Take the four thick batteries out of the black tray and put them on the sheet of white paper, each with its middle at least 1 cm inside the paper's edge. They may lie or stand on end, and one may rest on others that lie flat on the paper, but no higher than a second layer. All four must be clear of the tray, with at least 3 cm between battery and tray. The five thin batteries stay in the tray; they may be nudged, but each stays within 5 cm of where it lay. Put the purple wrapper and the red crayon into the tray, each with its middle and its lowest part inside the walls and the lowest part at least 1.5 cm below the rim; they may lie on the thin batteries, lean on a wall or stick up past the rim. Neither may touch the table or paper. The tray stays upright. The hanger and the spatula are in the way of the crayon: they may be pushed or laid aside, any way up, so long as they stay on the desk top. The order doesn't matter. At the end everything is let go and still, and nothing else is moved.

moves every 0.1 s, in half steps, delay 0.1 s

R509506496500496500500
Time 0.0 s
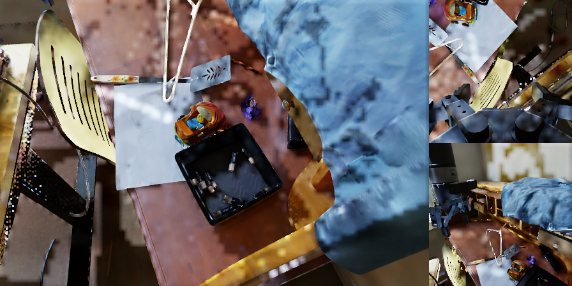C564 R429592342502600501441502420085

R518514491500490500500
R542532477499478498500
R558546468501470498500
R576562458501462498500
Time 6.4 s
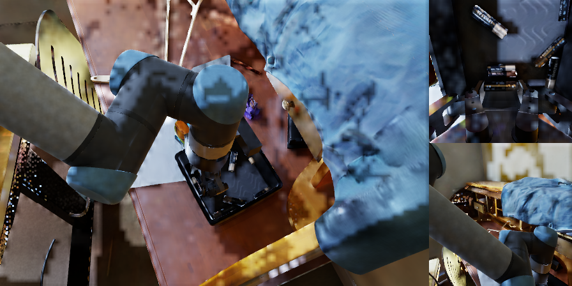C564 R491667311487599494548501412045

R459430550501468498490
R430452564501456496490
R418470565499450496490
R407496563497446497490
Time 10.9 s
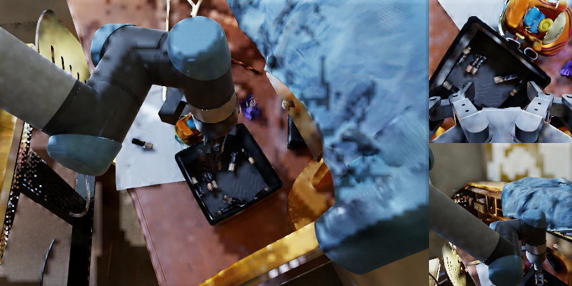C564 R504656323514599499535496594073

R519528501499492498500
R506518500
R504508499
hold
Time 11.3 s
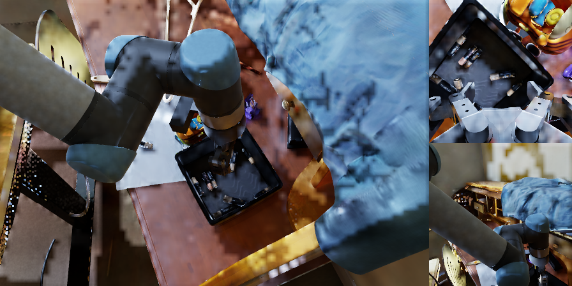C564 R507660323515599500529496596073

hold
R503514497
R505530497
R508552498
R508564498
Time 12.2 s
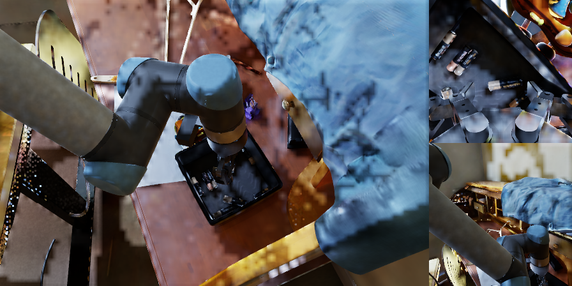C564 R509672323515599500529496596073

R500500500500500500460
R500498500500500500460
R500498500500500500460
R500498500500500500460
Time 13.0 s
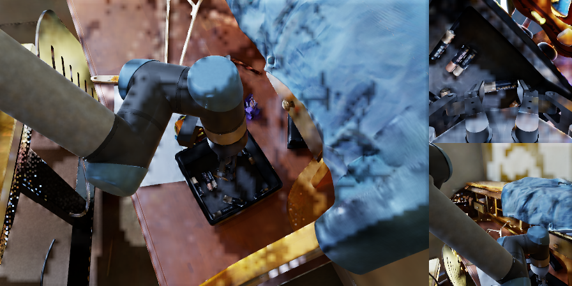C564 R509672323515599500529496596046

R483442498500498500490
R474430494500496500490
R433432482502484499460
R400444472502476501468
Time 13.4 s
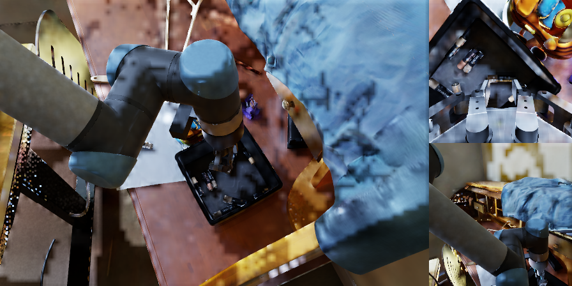C564 R505663322514599500527496596026

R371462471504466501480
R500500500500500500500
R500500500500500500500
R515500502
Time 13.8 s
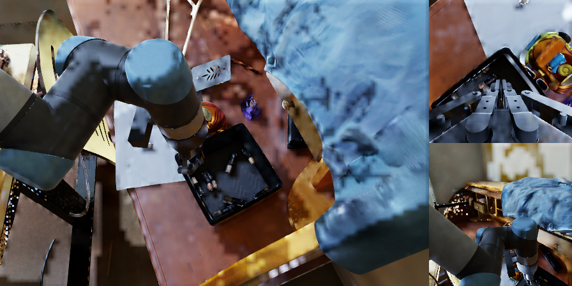C564 R494659320513599503516495598001

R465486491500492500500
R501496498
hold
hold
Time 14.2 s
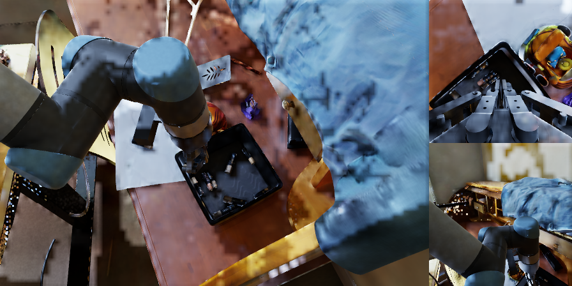C564 R493658319513599503516495599001

hold
R502498499500490500523
R506496498498478501523
R516492498498452501522
R524492498496432501509
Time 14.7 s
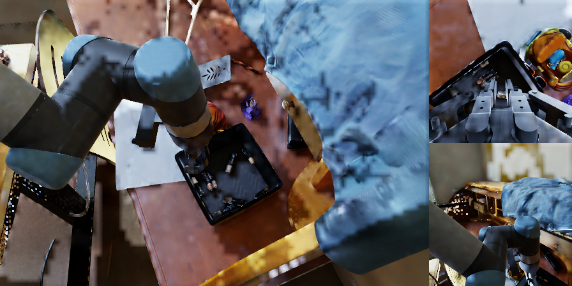C564 R493658319513599504510495599015

R533492500496412501500
R535492499496406501500
R535492499498404499500
R533494500499404498500
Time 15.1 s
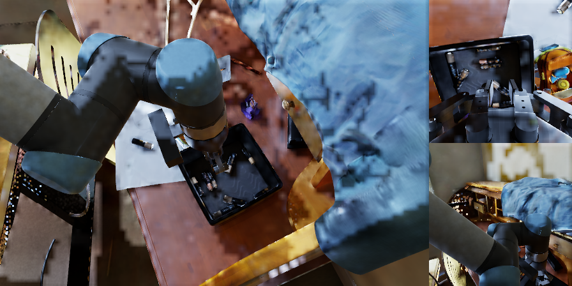C564 R499655319510599507454498589024

R533498502499404498500
R535500501501404498500
R530508503501422496500
R521514503501440496500
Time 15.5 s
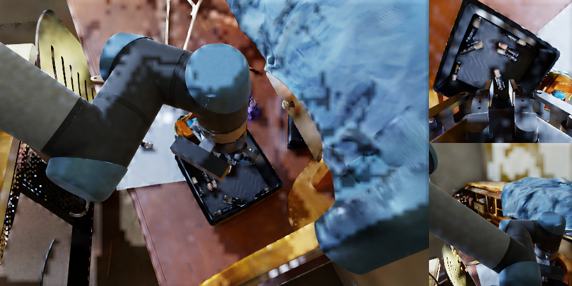C564 R504654319506599511415499553024

R511526503501470498500
R507534504500488500500
R503526505
R501514504
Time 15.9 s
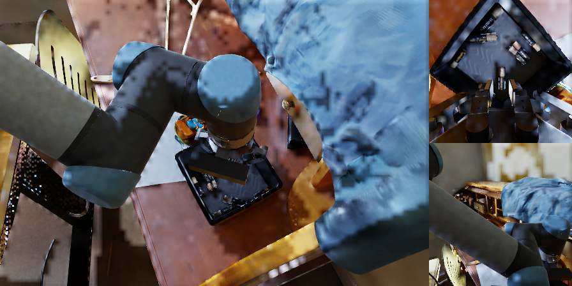C564 R507657319505599513404501529024

R499506502
R501506502
hold
hold
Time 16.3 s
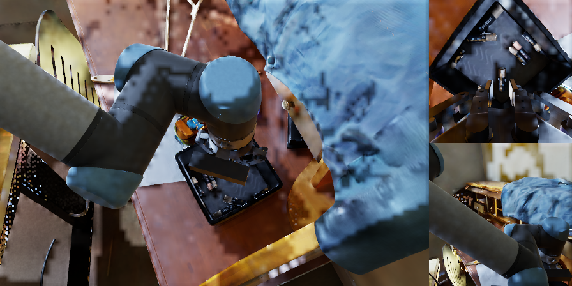C564 R507659320505599513404501529024

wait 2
R499516504
R500530506502502501500
R500554508
R500564508502504499500
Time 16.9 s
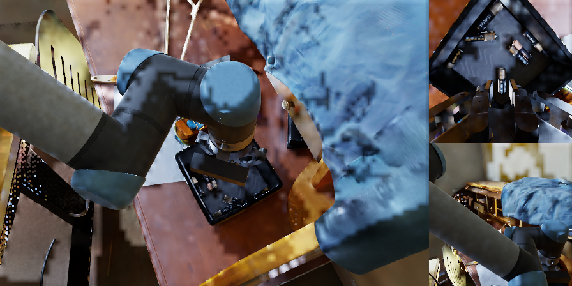C564 R507663321504599513405500530024

R500556506
R500538506
R501516504
R499508502
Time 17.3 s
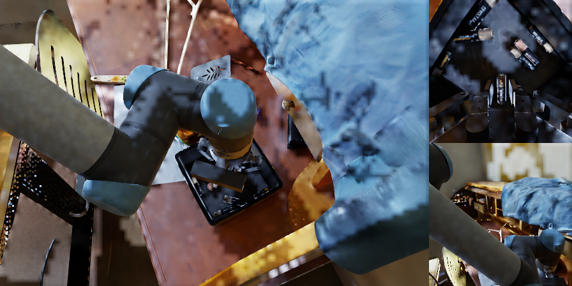C564 R507671322505599514405500531024

R498500501501500502476
R500500500500500500476
R500498500500500500478
R499500498500500500487
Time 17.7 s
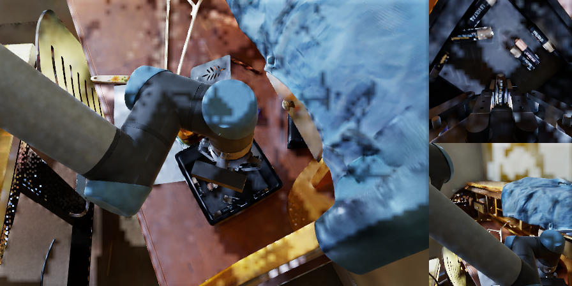C564 R507672322504599514405500531013

R498500499501500502487
R500500500500500500487
hold
hold
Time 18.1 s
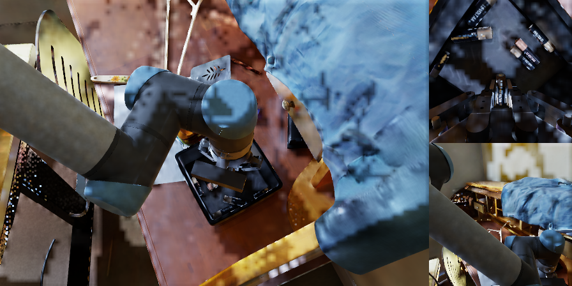C564 R507672322505599514405500531013

hold
hold
R499484496
R498468494
R494444493
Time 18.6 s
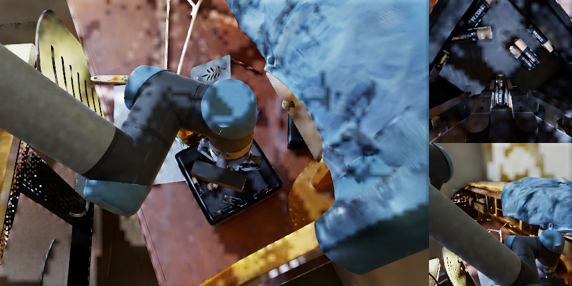C564 R507671322504599514405500531013

R490428494499504498490
R464418511499518498490
R437418529499530498490
R411426548502538499490
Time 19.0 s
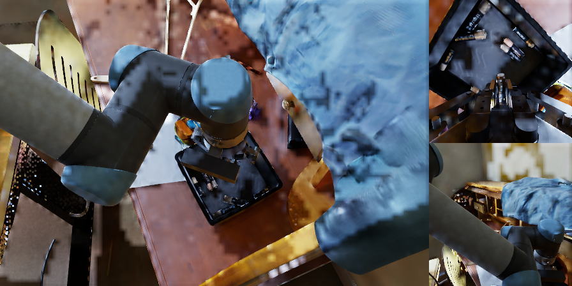C564 R502659323505599514407499537013

R406434553501542498490
R402450560501546498490
R402462560499548498490
R402490560500550500490
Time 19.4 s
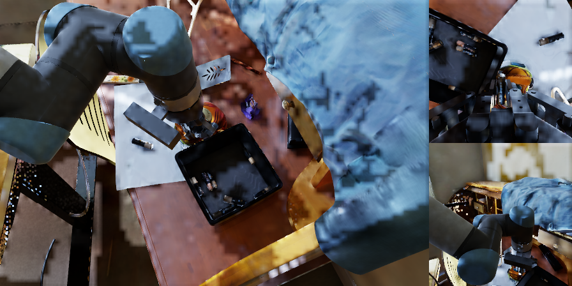C564 R485649333509599513421499561013

R405512558500554500490
R416546551498556499490
R427566544498556499490
R448580532496546499490
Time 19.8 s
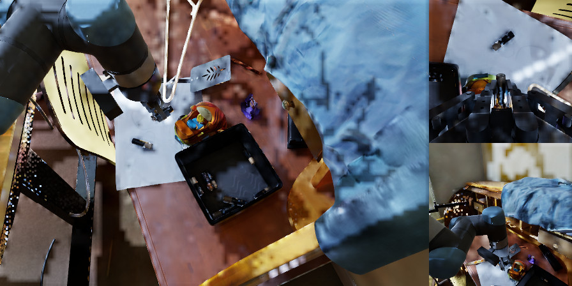C564 R468654343512599509446499584013

R463582526498538501490
R483570513498522501490
R491558506500512500490
R500536500
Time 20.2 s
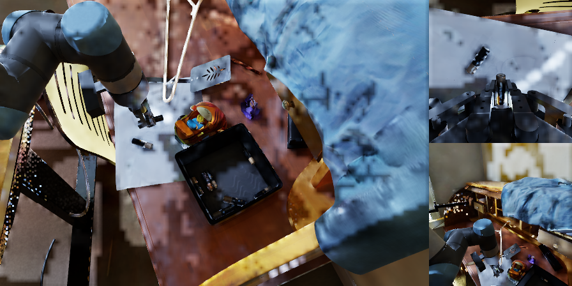C564 R462668347513599505465500594013

R499526502
R500512500
R498506501
hold
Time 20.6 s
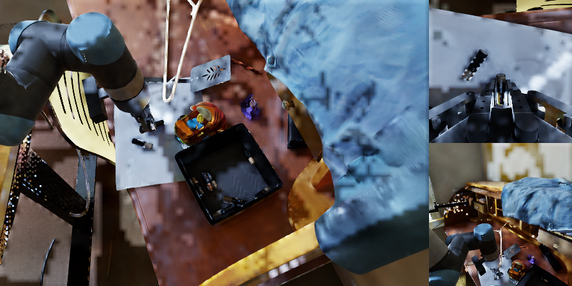C564 R461672347513599505466500594013

hold
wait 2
R502498499499500498514
R502498499500500500512
R500498500500500500512
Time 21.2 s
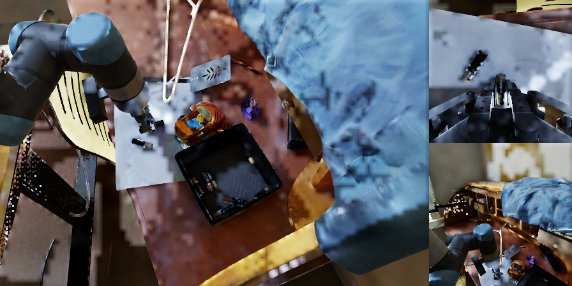C564 R461672347514599505466500594017

R500498500
R502484499
R502470499
R509452485500506500500
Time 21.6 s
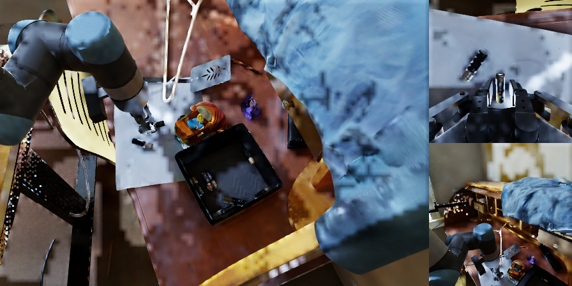C564 R461671347513599505466500594025

R515442469501512502500
R531442436502528506525
R542446415502540508525
R559456402503550510523
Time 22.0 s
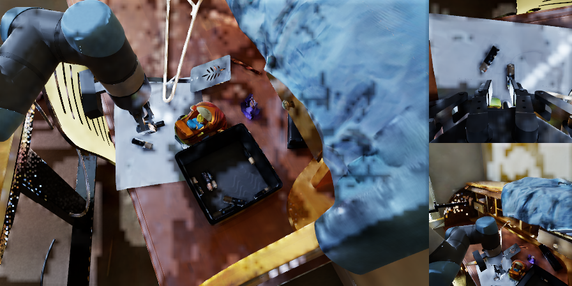C564 R463663342512599505473499596027

R566460404502550508510
R576470412502550508500
R582478417500550508500
R593488426501550510500
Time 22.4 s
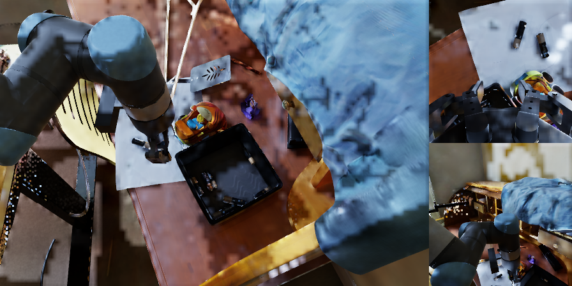C564 R477655323507600503508497600050

R596494432501550510500
R600504441500548508500
R599508445498548509500
R581518461498538507500
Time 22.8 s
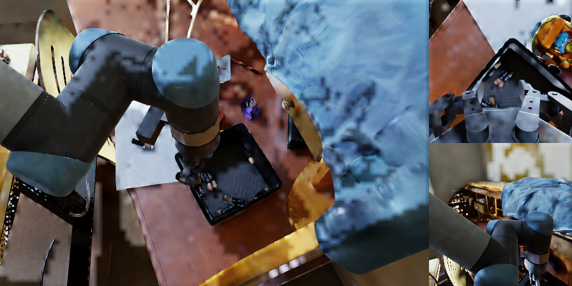C564 R495654311502600501538498592050

R559522472499528504500
R528530489501512502500
R513532495
R500524500
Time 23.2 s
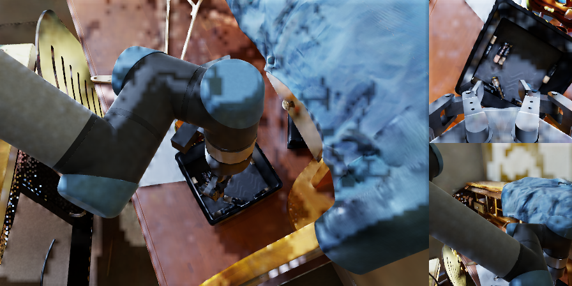C564 R504657307500600500552500585050

R500514500
R498506501
R498504501
hold
R500504500
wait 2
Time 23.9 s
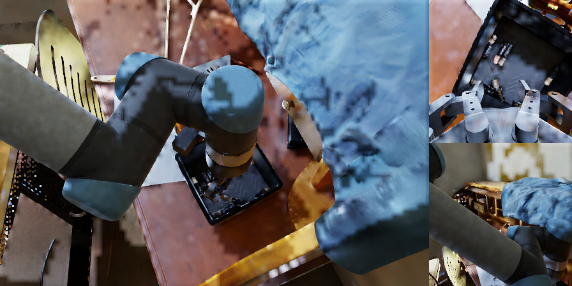C564 R504659307500600500552500585050

hold
hold
R500516500
R500532500
R498554501
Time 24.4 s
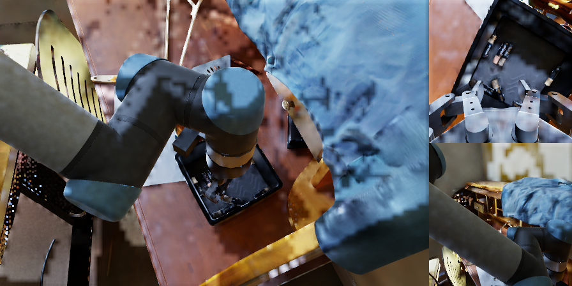C564 R504661307500600500552500585050

R498564501
R498556501
R498538501
R498518501500500500495
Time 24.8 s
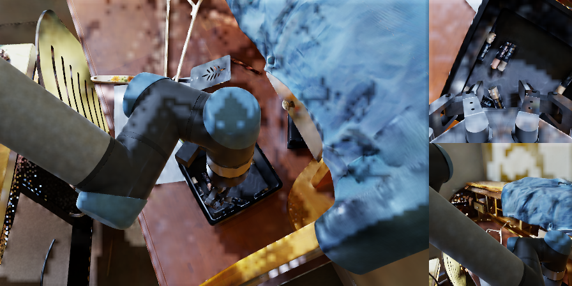C564 R505671307500600500552500585050

R498508501500498500495
R500502500500498500477
R500502500500496500481
R503502497500490500482
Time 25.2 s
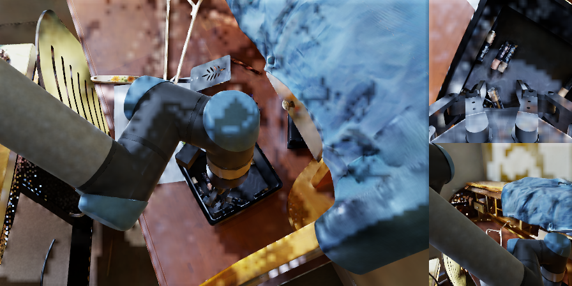C564 R505672307500600500552500586036

R507502496500484500500
R507502496500486500500
R505500497500492500500
R503500497500496500474
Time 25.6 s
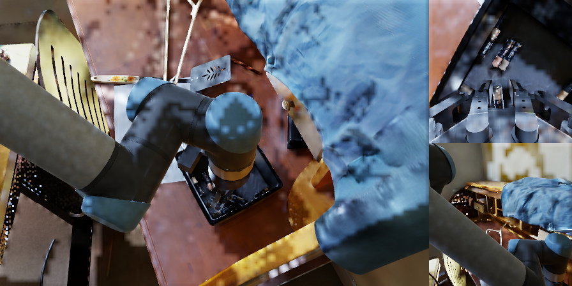C564 R505672306500600500545500589026

R503498497500496500474
R502500499500498500476
R502500499500500500488
R502500499500500500487
